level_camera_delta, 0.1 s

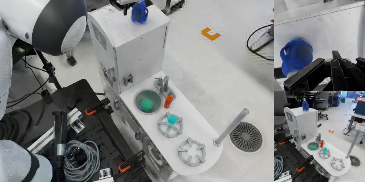R -50 635 767, -10 99 13, -92 -4 -39, 0. Camera 1113, 0 86 52, 100 0 0

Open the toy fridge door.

R474532466503488498501
